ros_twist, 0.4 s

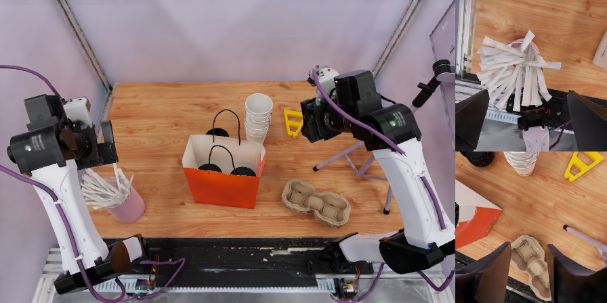R 272 -183 344, 64 32 -69, 44 -90 -1, 37. L 186 362 330, 54 10 -84, 21 -98 1, 85. Camera -166 22 945, 52 2 -85, 0 -100 -2

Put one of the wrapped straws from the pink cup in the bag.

right_twist: {linear: {x: 0.000, y: -0.005, z: 0.001}, angular: {x: 0.00, y: 0.00, z: -0.03}}
right_gripper: {position: 0.036}
left_twist: {linear: {x: 0.021, y: 0.004, z: 0.037}, angular: {x: 0.06, y: -0.24, z: -0.05}}
left_gripper: {position: 0.085}
